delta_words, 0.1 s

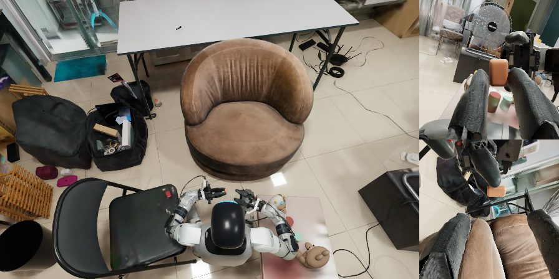R 132 1068 388, -89 7 45, 10 -94 33, 51. L 64 1075 412, 98 -21 4, -3 -33 -94, 15. Camera 1637, -1 82 57, 100 1 0

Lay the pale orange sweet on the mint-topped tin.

R left 2 up 3 tipaway 1 ccw 1 close 1 L right 1 up 3 tipaway 0 close 15
